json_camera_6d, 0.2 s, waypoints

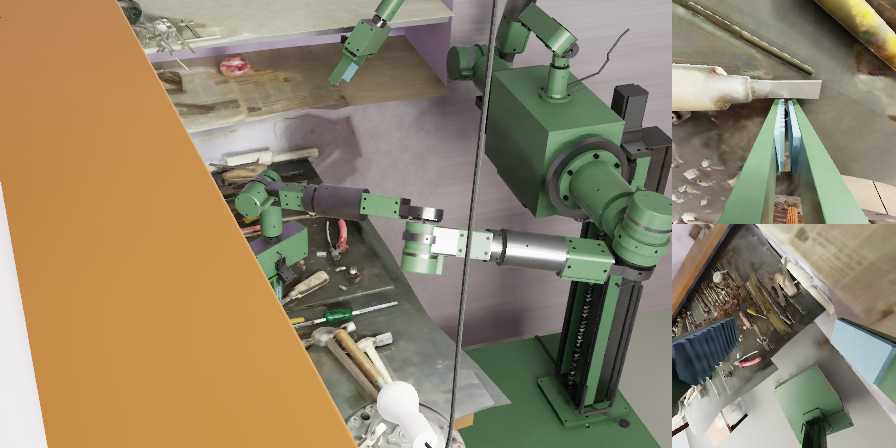R 13 -349 2130, -55 75 37, 31 -23 92, 86. L -127 153 1879, 1 82 57, -71 40 -57, 4. Camera 1220, 0 -82 -58
{"right": {"position": [0.013, -0.349, 2.130], "rotation": [-0.777, -0.619, 0.111, 0.311, -0.225, 0.923], "gripper": 0.086}, "left": {"position": [-0.127, 0.153, 1.879], "rotation": [0.701, 0.403, -0.589, -0.713, 0.405, -0.572], "gripper": 0.004}}

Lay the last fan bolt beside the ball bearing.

{"right": {"position": [0.013, -0.349, 2.130], "rotation": [-0.777, -0.620, 0.111, 0.311, -0.225, 0.923], "gripper": 0.085}, "left": {"position": [-0.125, 0.133, 1.869], "rotation": [0.700, 0.408, -0.586, -0.714, 0.407, -0.569], "gripper": 0.000}}
